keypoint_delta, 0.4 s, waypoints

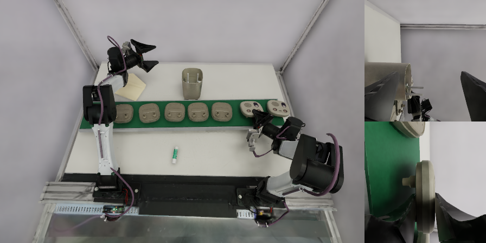R 329 741 464, -65 21 73, 0 -96 28, 24. L -146 634 749, 76 1 65, 0 -100 3, 88. Camera 844, -1 87 50, 100 1 0

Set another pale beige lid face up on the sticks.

R418405554500478506499500495 L500500500500496500500505500
